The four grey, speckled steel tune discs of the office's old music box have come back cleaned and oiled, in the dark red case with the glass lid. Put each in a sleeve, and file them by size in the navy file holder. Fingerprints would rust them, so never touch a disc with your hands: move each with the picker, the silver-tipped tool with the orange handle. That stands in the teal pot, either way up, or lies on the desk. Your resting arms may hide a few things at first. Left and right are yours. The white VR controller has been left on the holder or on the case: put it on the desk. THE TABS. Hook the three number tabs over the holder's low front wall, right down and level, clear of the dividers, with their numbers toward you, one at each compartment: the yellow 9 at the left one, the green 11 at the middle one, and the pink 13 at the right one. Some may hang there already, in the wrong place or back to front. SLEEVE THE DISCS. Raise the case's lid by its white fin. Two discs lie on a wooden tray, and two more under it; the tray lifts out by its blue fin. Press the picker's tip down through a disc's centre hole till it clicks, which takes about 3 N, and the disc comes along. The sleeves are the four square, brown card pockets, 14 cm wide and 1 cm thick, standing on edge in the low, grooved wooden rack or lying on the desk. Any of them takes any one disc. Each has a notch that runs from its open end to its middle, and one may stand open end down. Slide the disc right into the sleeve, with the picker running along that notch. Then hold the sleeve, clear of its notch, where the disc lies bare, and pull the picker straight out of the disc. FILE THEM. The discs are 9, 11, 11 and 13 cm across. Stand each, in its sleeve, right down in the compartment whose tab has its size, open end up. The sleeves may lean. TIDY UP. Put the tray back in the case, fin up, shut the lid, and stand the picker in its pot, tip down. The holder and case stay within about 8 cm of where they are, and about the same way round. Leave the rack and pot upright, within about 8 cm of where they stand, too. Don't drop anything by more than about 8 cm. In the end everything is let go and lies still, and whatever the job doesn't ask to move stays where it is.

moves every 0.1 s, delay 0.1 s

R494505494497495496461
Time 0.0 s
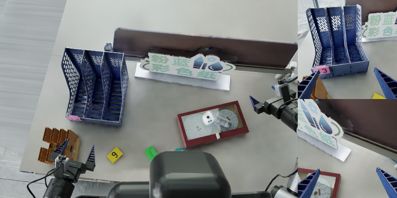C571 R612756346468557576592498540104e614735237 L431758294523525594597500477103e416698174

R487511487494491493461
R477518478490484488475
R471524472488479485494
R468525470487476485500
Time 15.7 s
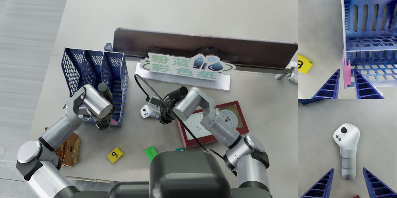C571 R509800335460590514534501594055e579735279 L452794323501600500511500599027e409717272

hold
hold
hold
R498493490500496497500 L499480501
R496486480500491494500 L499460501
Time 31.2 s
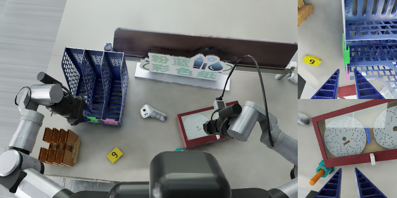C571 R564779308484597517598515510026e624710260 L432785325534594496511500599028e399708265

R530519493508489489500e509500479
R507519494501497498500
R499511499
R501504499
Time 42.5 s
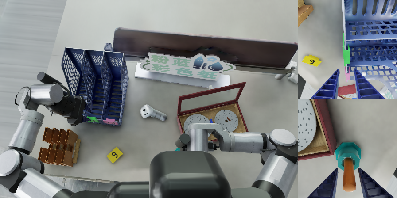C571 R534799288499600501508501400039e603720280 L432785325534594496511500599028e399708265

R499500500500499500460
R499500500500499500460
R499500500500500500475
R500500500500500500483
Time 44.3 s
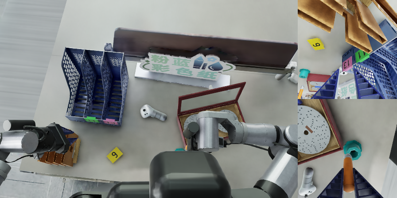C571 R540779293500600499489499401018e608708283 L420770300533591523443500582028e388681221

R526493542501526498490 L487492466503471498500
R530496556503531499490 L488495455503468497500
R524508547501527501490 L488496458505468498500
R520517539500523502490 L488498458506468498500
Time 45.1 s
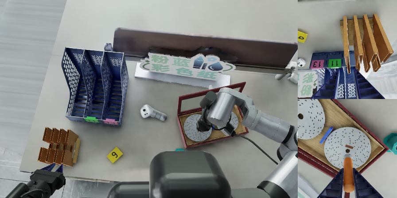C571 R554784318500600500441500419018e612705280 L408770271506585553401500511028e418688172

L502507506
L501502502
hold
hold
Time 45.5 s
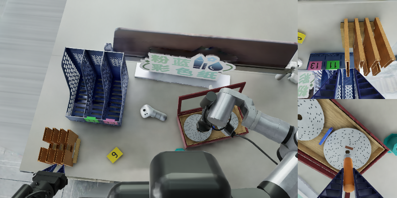C571 R554785318500600500441500419018e612706280 L408772272505584554400500509028e419691171

R500503500 L499504502500501500490
R500506500 L498508502500501499490
R500509500 L499512505500500499493
R500510500 L500513507
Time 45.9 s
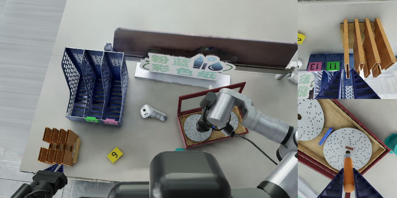C571 R554786318500600500441500419018e612707280 L408775272506584554400501509019e417692172

R500509499 L502513509
R500509499 L501513509
R500509499 L501513509
R500509499 L501513509
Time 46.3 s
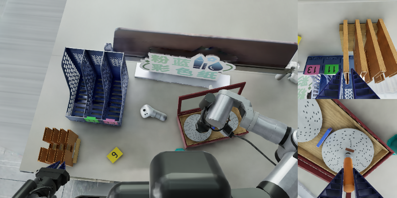C571 R554790318500600500441500419018e611708279 L408780276506584554400501509019e415698175

R500507499 L501511507
R500506499 L501508505
R501503499 L501505502
hold
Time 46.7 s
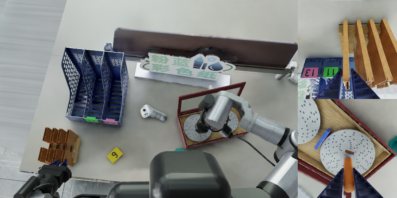C571 R554792318500600500441500419018e611709279 L408784278506584554400501509019e414702177

hold
hold
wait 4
L500500500500500500482
L500500500500500500482
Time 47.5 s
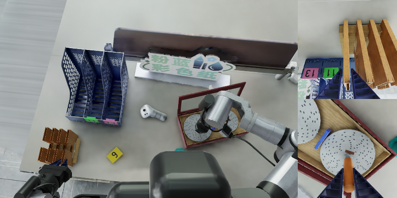C571 R554792318500600500442500419018e611709279 L408784278506584554400501509014e414702177

L500500500500500500491
L500500500500500500491
L500500500500500500491
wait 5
R501496500 L500493500
R501490500 L500486500
R500479500 L500475500
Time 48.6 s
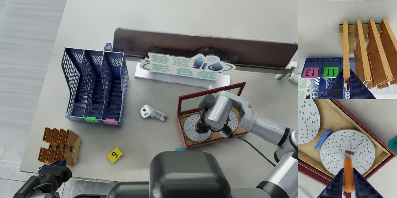C571 R554792318500600500441500419018e611709279 L408782278506584554400501509010e413701177

R499472501 L500468500
R489464497502501504490 L520467503500502490491
R480458492503503507490 L539470506499504479491
R468451489505504510490 L551475513502506474491
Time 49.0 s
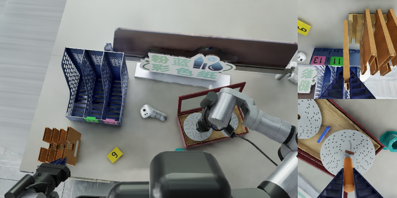C571 R552780316497600501440498420018e613704280 L415770279517583553401513510010e412695177

R462447488507506512490e503494499 L556479519505507472491
R461443495509506513490e499495502 L558483526506508475491
R462442501510507513490 L557485530507509479491
R461443510511507512490 L558486533506510483491
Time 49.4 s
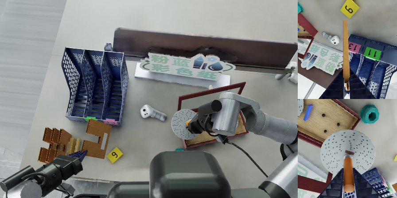C571 R537758314481597512432496427018e614701280 L439762286552568552415548522010e406699184

R459445515511506512490 L556487536504510487491
R455450519511504514490 L556489538500511491491
R451454520510502515490 L555490538497511495491
R445462517508500517490 L554491540493511499491e466487594
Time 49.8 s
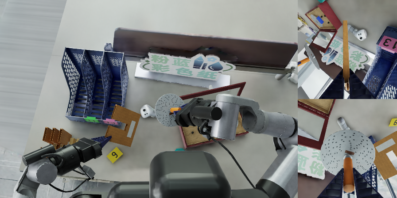C571 R520738321466589529427494432018e607698286 L462758300569557544429562533010e395707205

R441466516507498519490e471519513 L554492540490511502491
R439473512504496520490e469528510 L541494533492509504491
R437477510503496521490 L533495526493508503491e508512563
R451494507502497516490 L518496515497504501491
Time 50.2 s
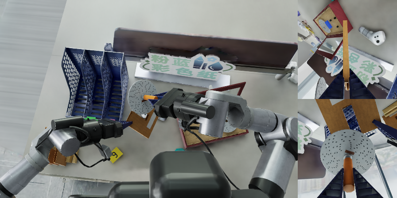C571 R495724328442573535433482428018e597705291 L481756313573563527431564533010e389705237

R465511503500497511490 L506498506
R484518501499498505490
R497517500e498518492
R501508500e499511495
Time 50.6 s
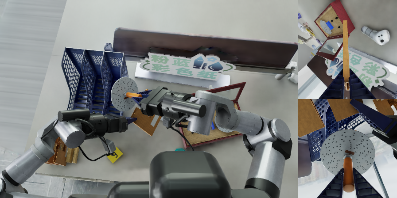C571 R483727330431564534439474425018e591714291 L484755316573564525431564534010e391707244

hold
R500498501
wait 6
R501500500
R503500500
R505502501
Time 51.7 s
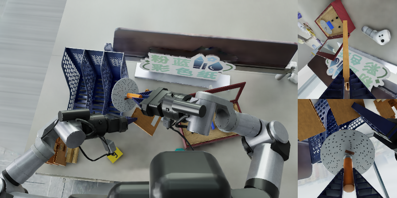C571 R483729330431564534439474425018e591716289 L484755316573564525432565534010e391707244

R506503502
R507505501
R507506499
R508509497
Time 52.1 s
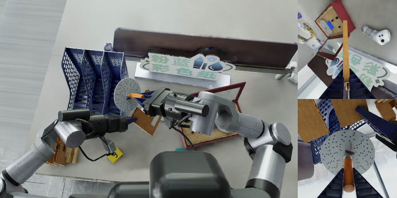C571 R485730330431564534439474425018e594717288 L484755316573564525432565534010e391707244

R508510497
R511514496
R514518494
R516521493
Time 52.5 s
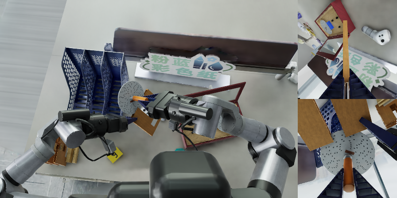C571 R489735328431564534439474425018e598719284 L484755316573564525432565534010e391707244

R515521492
R515521492e513514480
R515521492e512514479
R515519493
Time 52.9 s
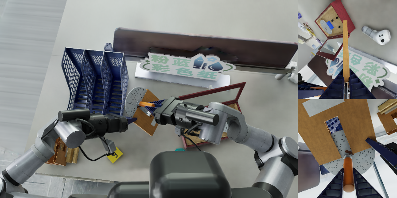C571 R495743325431564534439474425018e604724276 L484755316573564525432565534010e391707244

R515519493
R515519493
R514518494
R513517494
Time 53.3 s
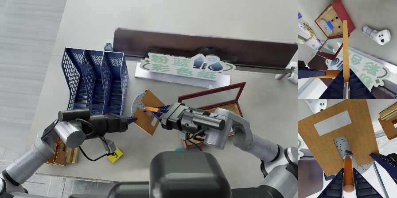C571 R501750322431564534439474425018e609726268 L484755316573564525432565534010e391707244

R511515495
R508511496
R506508497
R503504498
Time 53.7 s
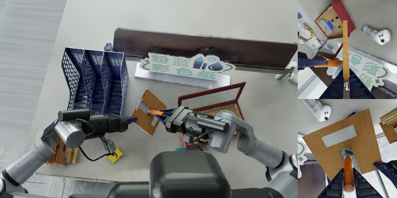C571 R504755321431564534439474426018e612727263 L484755316573564525432565534010e391707244

R501502498e499504496
Re498504497
hold
hold
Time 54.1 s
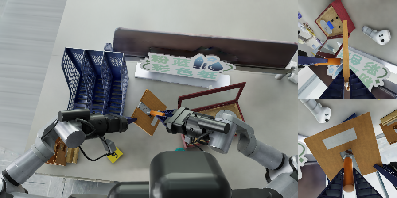C571 R505756320431564534439474426018e612728262 L484755316573564525432565534010e391707244

hold
R502499499
R503498498
R506495498
R507494497
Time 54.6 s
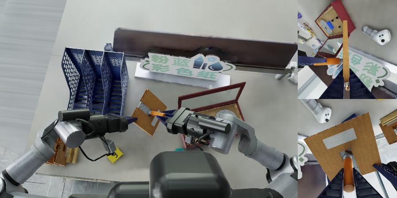C571 R506755320431564534439474425018e613727262 L484755316573564525432565534010e391707244

R508493497
R508493497
R506494498
R504496498
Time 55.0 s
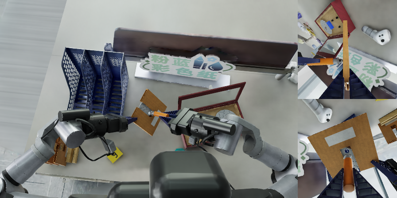C571 R508752319431564534439474425018e616725260 L484755316573564525432565534010e391707244

R503498499
hold
hold
hold
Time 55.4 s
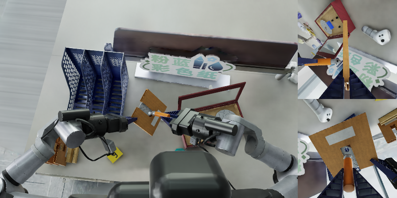C571 R509751318431564534439474425018e617723260 L484755316573564525432565534010e390705244

hold
R508495497 L489497497499498507491
R517490495500500499490 L478495494498496514491
R538503501496501491490 L463490490498494524491
R556517508492502484490 L452488487497491531491
R564523514491503481490 L449484487498491533491
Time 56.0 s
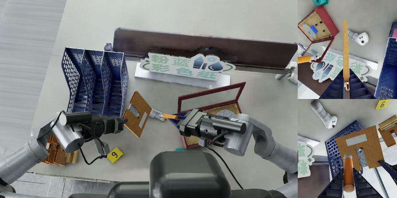C571 R520752316437571530437475427018e622716258 L472753313551581528414546524010e388693246

R564523514491502482490e509480500 L450484487498491533491
R563524514491502482490e504488501 L460492504502493526491
R563524514491504482490 L472499521506496519491
R563524513491503481490 L488509536509498509491e507536520
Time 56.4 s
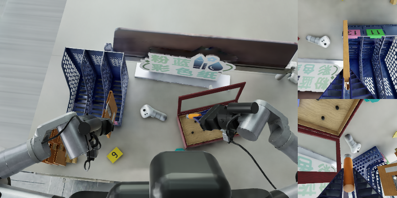C571 R547762320459589520429483431018e626707258 L452749313509594533401505513010e390685251

R563525511491502481490 L500514546512501501491e507543512
R563525511491503481490 L503525541510501498491
R564525511491503481490 L502530536508500498491
R555528509492503484490 L503537526504499499491
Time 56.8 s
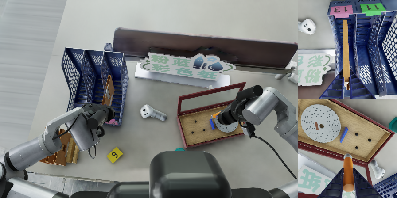C571 R573772324485599508424494435018e626703262 L452756331507587548401500514010e393700257

R546531507493503486490e490513510 L503540521503498499491e517549501
R525528503496501493490e492516505 L503541519502498499491e520552497
R507522500 L501541519502497499491
R501513499 L501532514
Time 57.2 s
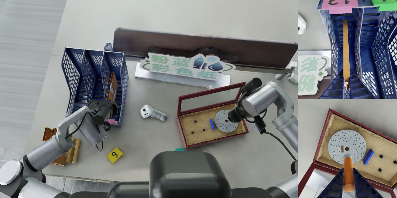C571 R588783326500600501422500437018e623706266 L453771341506584554401500512010e399717257

R500505498 L501528506
L501518503e511520494
L500512501e510519493
L500505500
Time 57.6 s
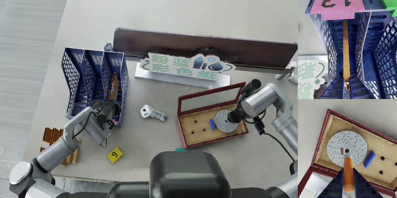C571 R588785326499600501422500437018e623707265 L454781344506584554401500512010e403724256

hold
hold
hold
L500499500500499500514
L500500500500499500513
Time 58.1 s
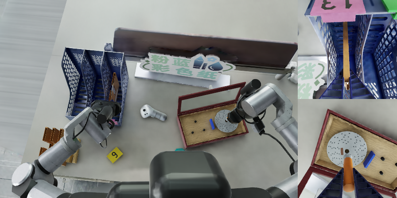C571 R588785326500600501422500437018e623707265 L453781344506584554401500511011e404726255

L501499500500500500510
hold
hold
hold
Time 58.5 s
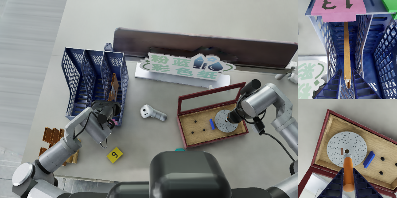C571 R588785326500600501422500437018e623707265 L454781344506584554401500511021e404726255

hold
L499493495
L499485490
L497474482
L496467476500500499500e490494485
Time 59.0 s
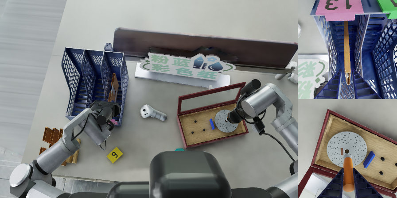C571 R588785326500600501422500437018e623707265 L453777341506584554401500510021e402724253

L483476466496501494500e481487466
L470488458493500489500
L456494456494499491500
L456497456496500493500
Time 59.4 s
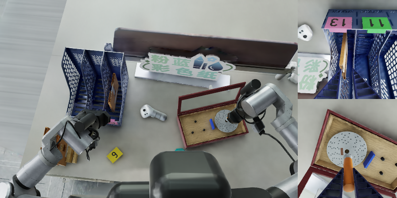C571 R588785325500600501422500437018e623708265 L445769326515587548401511511021e394716239

L455500456499500496500
L455501455501499498500
L457501452501498500500
L458501452502498501500
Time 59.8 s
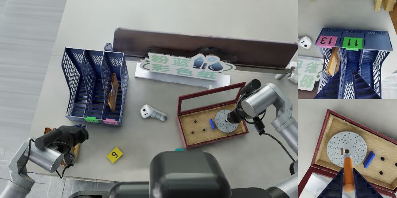C571 R588785326500600501422500437018e623708265 L427768309521586546402517513021e392704211

L461501451503498503500
L461501449503497505500
L465500447502497506500
L467500447502497507500
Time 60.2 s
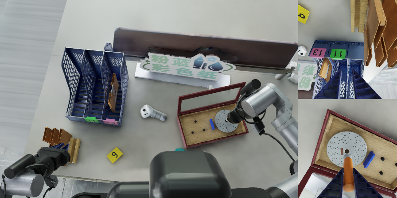C571 R588785326500600501422500437018e623708265 L412768289517585551402512513021e404701186

L471503450502497507500
L472507454502496507500
L483510476501497504500
L494512497
